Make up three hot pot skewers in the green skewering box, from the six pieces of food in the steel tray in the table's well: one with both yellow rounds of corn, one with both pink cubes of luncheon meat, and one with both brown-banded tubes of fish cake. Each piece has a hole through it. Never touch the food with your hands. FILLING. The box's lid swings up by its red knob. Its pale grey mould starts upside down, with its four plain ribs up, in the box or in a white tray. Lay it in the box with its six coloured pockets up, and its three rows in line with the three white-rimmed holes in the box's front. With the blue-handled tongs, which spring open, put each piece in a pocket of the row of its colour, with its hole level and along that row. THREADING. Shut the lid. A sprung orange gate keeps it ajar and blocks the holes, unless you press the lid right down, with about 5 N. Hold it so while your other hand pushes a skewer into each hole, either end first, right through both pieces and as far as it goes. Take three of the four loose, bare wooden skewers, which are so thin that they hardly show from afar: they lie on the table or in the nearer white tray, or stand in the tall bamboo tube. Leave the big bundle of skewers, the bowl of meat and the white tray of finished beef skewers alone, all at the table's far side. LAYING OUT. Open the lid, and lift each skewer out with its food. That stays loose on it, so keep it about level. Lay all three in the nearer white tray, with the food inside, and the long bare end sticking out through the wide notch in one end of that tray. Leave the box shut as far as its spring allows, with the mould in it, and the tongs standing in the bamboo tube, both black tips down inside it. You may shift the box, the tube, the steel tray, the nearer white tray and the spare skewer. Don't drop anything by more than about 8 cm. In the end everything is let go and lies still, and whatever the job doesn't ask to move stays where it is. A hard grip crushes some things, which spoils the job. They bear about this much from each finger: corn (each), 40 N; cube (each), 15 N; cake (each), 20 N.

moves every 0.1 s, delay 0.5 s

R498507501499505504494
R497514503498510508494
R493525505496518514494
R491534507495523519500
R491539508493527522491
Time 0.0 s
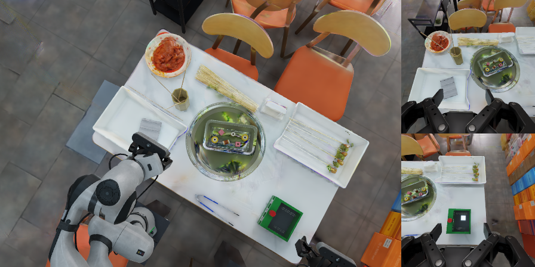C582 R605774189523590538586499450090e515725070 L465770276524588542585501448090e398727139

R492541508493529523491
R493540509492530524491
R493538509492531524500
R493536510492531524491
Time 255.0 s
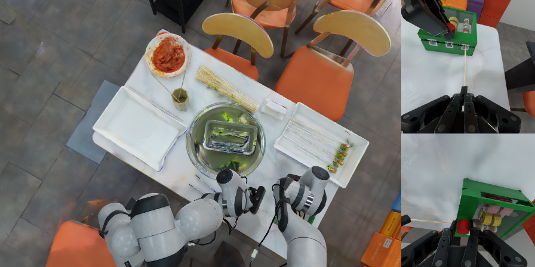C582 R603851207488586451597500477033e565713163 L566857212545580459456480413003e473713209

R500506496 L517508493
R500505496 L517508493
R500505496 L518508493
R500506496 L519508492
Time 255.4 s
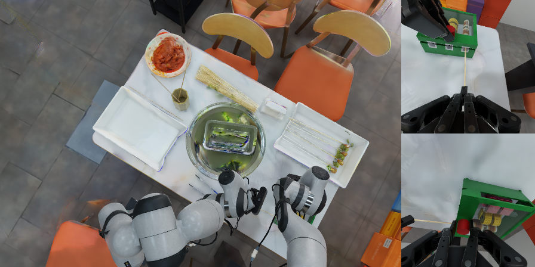C582 R603851207488586451597500477033e565713163 L568857211545580459456480412003e474714209

R500506496 L522508490
R500506496 L524508489
R500506496 L525507488
R500506496 L525507488
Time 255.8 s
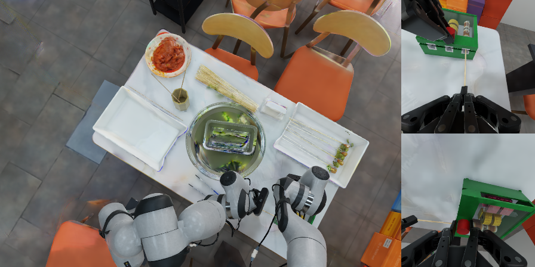C582 R603851207488586451597500477033e565713163 L570857210545580460456480412003e475715209

R500506496 L522507490
R500507496 L500500500500500500498
R500509496
R500510496
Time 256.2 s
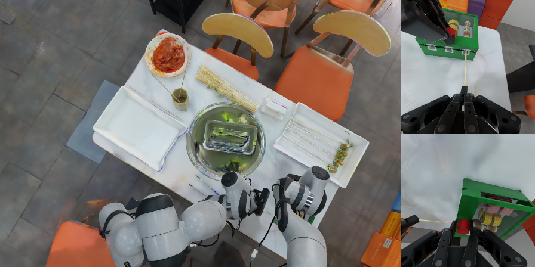C582 R603851207488586451597500477033e565713163 L571858209545580460457480412003e475715209

R500511496
R500512496 L500500499500500500514
R500512496 L500500499500500500514
R500513496 L500500499500500500514
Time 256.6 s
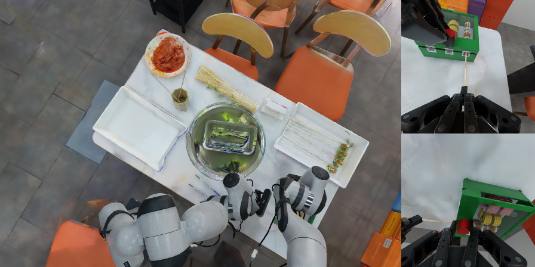C582 R603851207488586451597500477033e565713163 L572858209545580460457481412003e476716209

R500514496
R500514496
R500514496 L499502500
R500515496 L499502500
R500515496 L499502500
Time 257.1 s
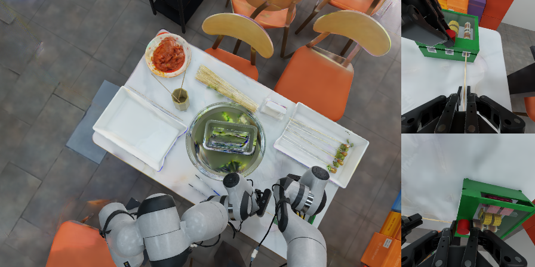C582 R603851207488586451597500477033e565713163 L573858209545580460457481412015e476715209

R500515496 L499502500
R500515496 L499502500
R500515496
R500515496 L495493502
R500516496 L491485505
R500516496 L481471514501500501500
R500516496 L471459523501500503500
R500516496 L460458539502500508500
R500516496 L452460549502500512500
R500516496 L448467557503499514500
R500516496 L448472559503499515500
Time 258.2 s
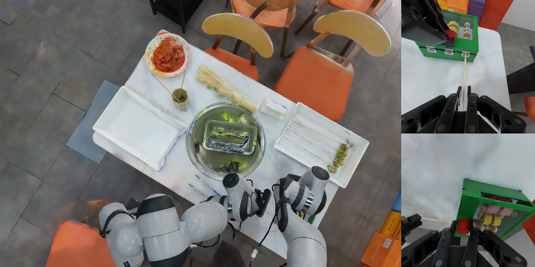C582 R603851207488586451597500477033e565713163 L572857209545580461457481412016e474714208

R500516496 L449476559503498516500
R500516496 L451478558504498516500
R500516496 L453478559504498517500
R500515496 L455477560505498517500
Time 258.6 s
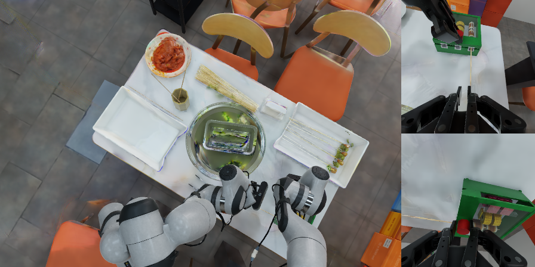C582 R603851207488586451597500477033e565713163 L563847221540585464457482411016e465708207

R500515496 L457476562505498517500
R500515496 L458476564505498517500
R500515496 L457476565505498517500
R500515496 L457477567506498517500
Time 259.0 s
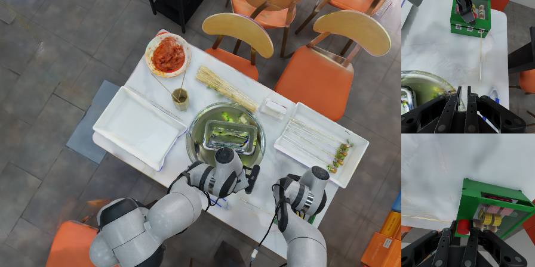C582 R603851207488586451597500477033e565713163 L548840240527591468460481410016e455705208

R500515496 L456477568506498517500
R500515496 L456477569507498518500
R500515496 L456479570507497519500
R500515496 L457480571507497519500
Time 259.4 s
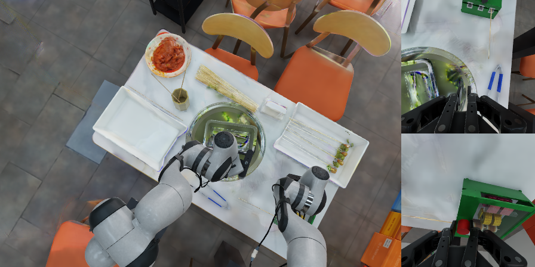C582 R603851207488586451597500477033e565713163 L535833257514595473462480410016e451703209

R500515496 L458482573507497519500
R500515496 L457484575507497520500
R500515496 L456484576507497520500
R500514496 L456483576507497520500
